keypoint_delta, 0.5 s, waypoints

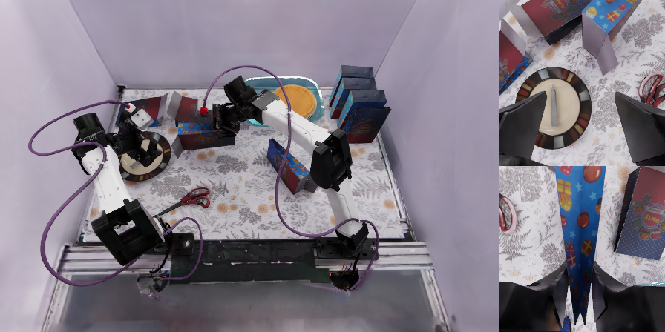R -93 768 571, -73 68 8, -5 -17 98, 25. L -305 732 499, 51 52 68, 73 16 -67, 90. Camera 942, 1 87 49, 100 -1 0

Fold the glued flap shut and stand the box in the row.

R500500500499496524501504475 L518492498506491496518493496
